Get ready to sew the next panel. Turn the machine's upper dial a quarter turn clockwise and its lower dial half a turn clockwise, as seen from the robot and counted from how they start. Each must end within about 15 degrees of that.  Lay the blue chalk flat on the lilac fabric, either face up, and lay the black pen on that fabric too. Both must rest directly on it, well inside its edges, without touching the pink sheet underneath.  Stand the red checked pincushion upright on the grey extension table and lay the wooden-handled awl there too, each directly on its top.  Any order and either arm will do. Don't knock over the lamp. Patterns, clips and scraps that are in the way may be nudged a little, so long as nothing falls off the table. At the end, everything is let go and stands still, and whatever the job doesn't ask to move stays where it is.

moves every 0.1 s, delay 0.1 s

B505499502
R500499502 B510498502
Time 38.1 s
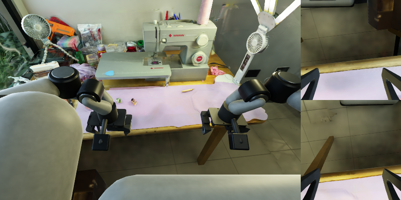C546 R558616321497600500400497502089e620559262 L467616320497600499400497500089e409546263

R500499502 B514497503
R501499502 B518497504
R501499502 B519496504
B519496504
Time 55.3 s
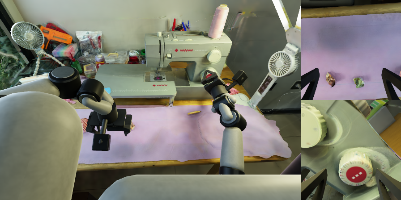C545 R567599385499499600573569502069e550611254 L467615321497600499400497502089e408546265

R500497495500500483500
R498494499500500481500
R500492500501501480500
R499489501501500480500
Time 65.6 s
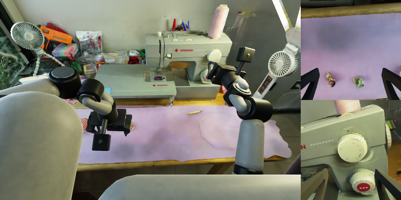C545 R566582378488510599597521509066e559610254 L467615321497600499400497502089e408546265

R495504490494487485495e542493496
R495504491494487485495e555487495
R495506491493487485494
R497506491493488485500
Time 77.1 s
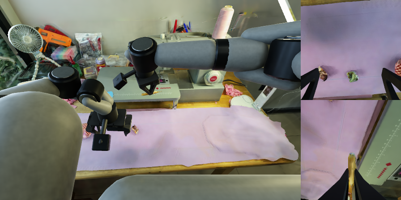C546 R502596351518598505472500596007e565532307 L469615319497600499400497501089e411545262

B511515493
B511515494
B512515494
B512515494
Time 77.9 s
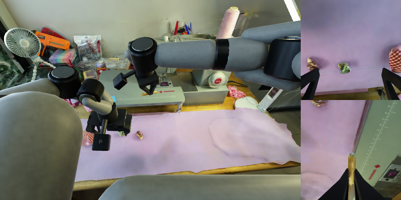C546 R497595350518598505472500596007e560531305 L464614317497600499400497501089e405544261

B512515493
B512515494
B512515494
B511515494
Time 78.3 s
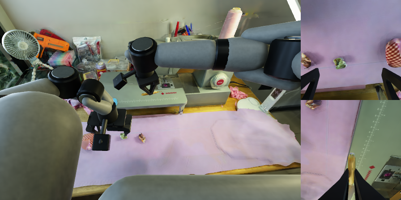C547 R499598351518598505472500596007e563534307 L466617318497600499400497500089e408547262

B511516493
B511516493
B511516493
B512516494
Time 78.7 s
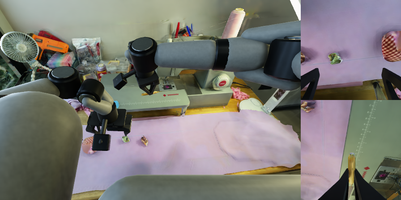C545 R499594351518598505471500596007e563530308 L466613318497600499400497499089e409543261

B512515494
B509511496
B506507498
hold
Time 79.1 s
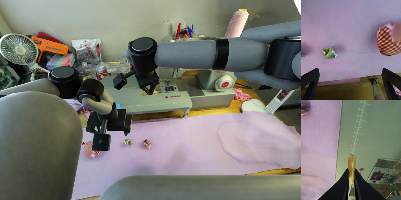C546 R502596351518598505472500596007e565532306 L469615318497600499400497500089e411545261

hold
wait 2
R498506504
R496512507
R493523513
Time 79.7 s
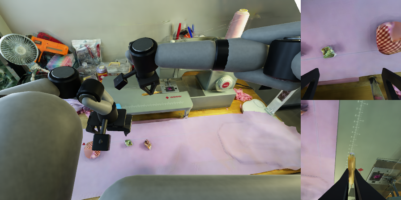C546 R503599352519598504473501596007e564534306 L469615318497600499400497500089e411545261

R486528516e477507503
R489520511e480498501
R491515509
R489513514
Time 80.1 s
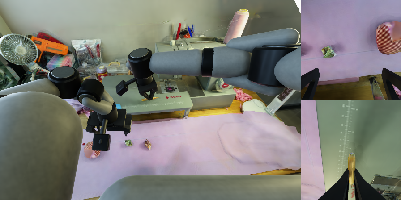C546 R501608356520598503473503596007e560536307 L469615318497600499400497500089e411545261

R491511509
R494510502e489498500
R495508502e490494500
R496503503501499499519
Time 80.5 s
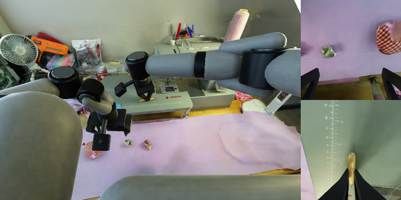C546 R499613358519598504473501596007e556538307 L469615318497600499400497500089e411545261

R497501501501499500519
R497499500501499500514
hold
hold
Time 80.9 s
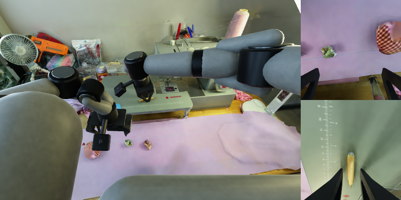C546 R499613359520598505473500596025e554537307 L469615318497600499400497500089e411545261

hold
hold
R499492499
R499483497
R499477496
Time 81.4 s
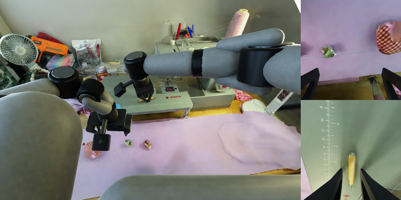C546 R497611358519598505471500596025e555535307 L469615318497600499400497500089e411545261

R502477498
R503486500
R501493500e499491499
R500497500e498494499
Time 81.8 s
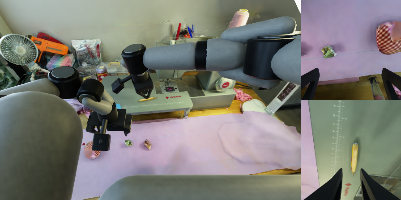C546 R498606356519598504471501596025e555531307 L469615318497600499400497500089e411545261

R500496503
R501497503
R501497504
R500498502
R500499502
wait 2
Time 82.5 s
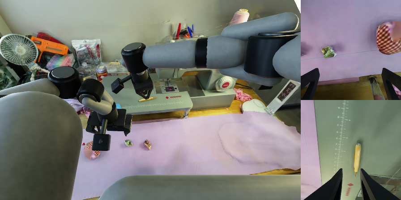C546 R498606356519598505471501596025e555530306 L469615318497600499400497500089e411545261

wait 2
R503499499e502498500
R512500494500502499500e509494499
R526501486500504498500e517488497
R540504475499506496500e526482494
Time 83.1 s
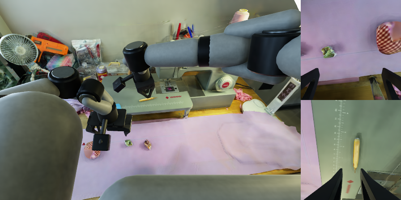C546 R502605355520598505474500597025e559527305 L469615318497600499400497500089e411545261

R555503467499508494500e532477490
R567500459499511492500e536473486
R575498449497512490500e538471481
R578495442496513488500e537470477
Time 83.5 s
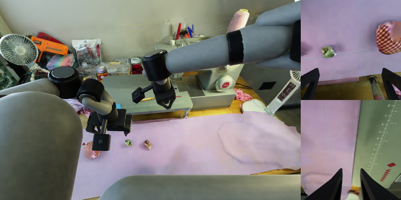C546 R526606338531595500487504599025e571518300 L469615318497600499400497500089e411545261

R575491437496513488500e534472475
R568488436495513489500e531474473
R557486441495511490500e526478475
R543488452496509492500e519484479
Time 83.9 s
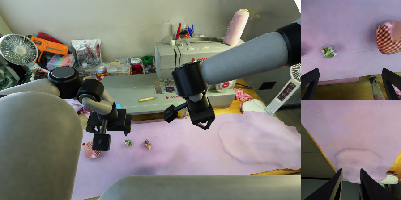C546 R551603317543590489504511599025e582509293 L469615318497600499400497500089e411545261

R525492469497505495500e511491487
R510496486498502498500e505497495
R502499494
R501500494
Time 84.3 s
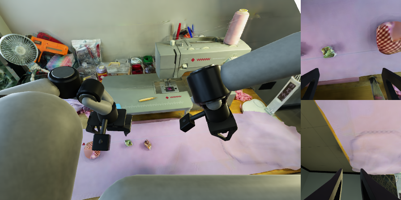C546 R560600307547587484510512599025e586506288 L469615318497600499400497500089e411545261

R501501494
R500501495
R500501495
R500501496
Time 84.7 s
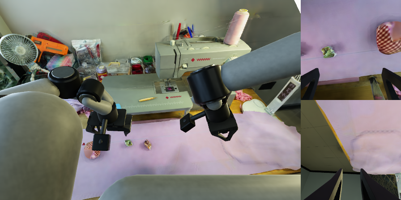C546 R560600307547587484511513599025e587506288 L469615318497600499400497500089e411545261

R500500497
R500500498
hold
hold
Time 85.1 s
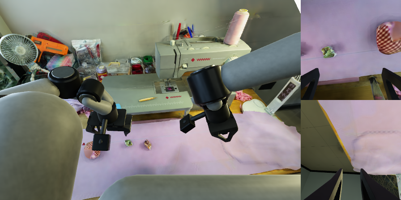C546 R560600306547586483511513599025e587506288 L469615318497600499400497500089e411545261

hold
Le500499500
L501500499500498500500e500495500
L502500499499495500500e500489501
L501500499499492500500e501484501
L499499500500489501500e501479500
L495500501501487502500e501474498
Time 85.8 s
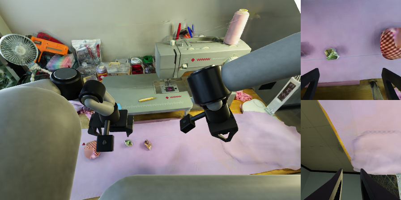C546 R560600306547586483511513599025e587506288 L471615316497600496400497493089e411541261

L493500500502486502500e502472496
L489499502504484502500e502470493
L486499501505483503500e503469490
L482499499505483503500e504469488
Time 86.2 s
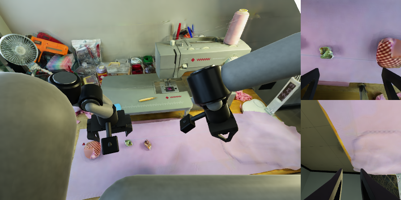C546 R560600306547586483511513599025e587506288 L468617314496600497405495469089e412530258

L478497502508482503500e505470485
L474496503509482504500e505472482
L474497500509483504500e506475481
L474496500510484504500e506478481
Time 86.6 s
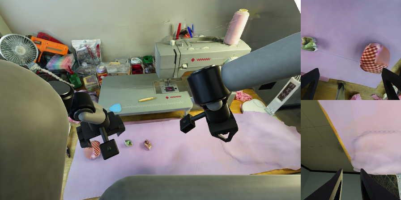C546 R560600306547586483511513599025e587506288 L461617313492600504414495449089e414520253

L474494500510486504500e506481480
L476493501510488504500e505485482
L479495500508490503500e504488484
L484496499506493502500e503492488
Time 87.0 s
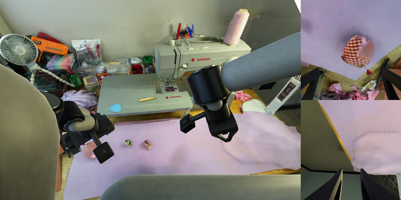C546 R560600306547586483511513599025e587506288 L452617311486598513425498434089e416514247

L490496501505495502500e502495492
L495498501503497501500e501497496
hold
hold
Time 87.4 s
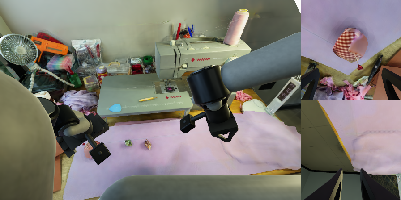C546 R560600306547586483511513599025e587506288 L449616311483597517429499429089e417512244

hold
hold
L499506500
L499512500
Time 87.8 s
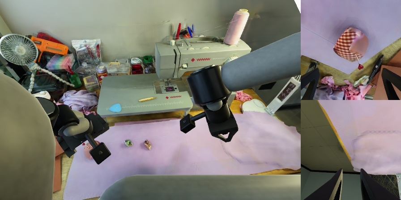C546 R560600306547586483511513599025e587506288 L449616312483597517429500429089e416512244

L499512500
L501514497499501500493
L501515499499501500493
L501517498
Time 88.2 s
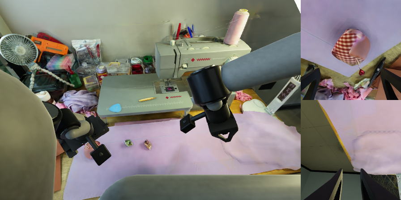C546 R560600306547586483511513599025e587506288 L448620312482597518429500429082e416514246

L501518498
L501513498
L501513498
L501515499
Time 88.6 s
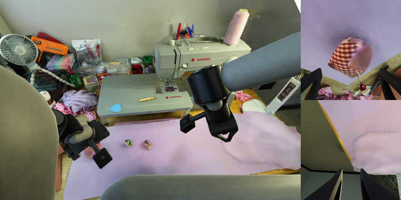C546 R560600306547586483511513599025e587506288 L448625312483597517429500430082e416517250

L500513498e502504510
L501513497e503503510
L502509503
L501503508502500500493
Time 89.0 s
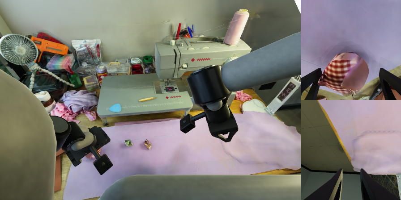C546 R560600306547586483511513599025e587506288 L448631311482597516429499430082e416519252

L502502502500500500493
L500501501500500500486
L500501501500500500486
L499501500500500500486
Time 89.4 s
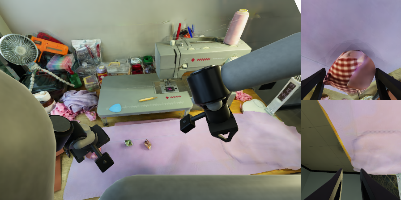C546 R560600306547586483511513599025e587506288 L448631311482597517429499430066e416519253

L500500500500500500486
L500501500500500500486
L500500500500500500486
L500500500500500500486
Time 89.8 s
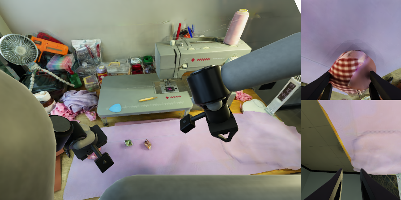C546 R560600306547586483511513599025e587506288 L448631311482597517429499430047e416519253

L500500501500500500493
L500500501500500500493
L500494501500500500493
L500487501
